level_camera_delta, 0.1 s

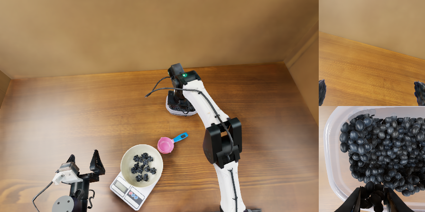R 74 774 414, -7 99 12, 99 8 -7, 20. L -274 670 156, -10 8 99, 96 -25 12, 88. Camera 865, -1 88 47, 100 1 0

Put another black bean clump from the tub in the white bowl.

R499468504508502500499 L500500500500500500500
